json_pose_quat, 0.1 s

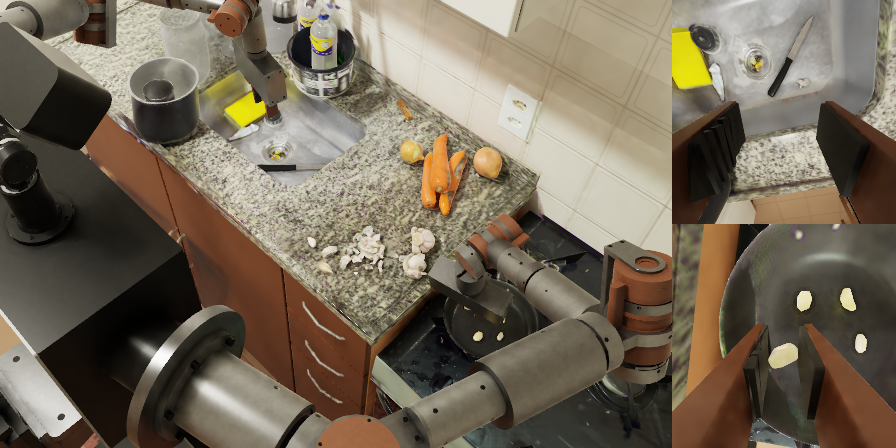R 512 -272 147, 33 6 -94, 17 -98 0, 17. L 541 342 235, 6 -1 -100, -22 -98 0, 46. Camera -138 -552 1285, 42 42 -80, 71 -71 0
{"right": {"position": [0.512, -0.272, 0.147], "rotation": [0.016, -0.981, -0.085, -0.171], "gripper": 0.017}, "left": {"position": [0.541, 0.342, 0.235], "rotation": [0.003, 0.994, -0.109, 0.028], "gripper": 0.046}}

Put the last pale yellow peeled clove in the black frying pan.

{"right": {"position": [0.511, -0.272, 0.134], "rotation": [0.013, -0.982, -0.083, -0.172], "gripper": 0.002}}
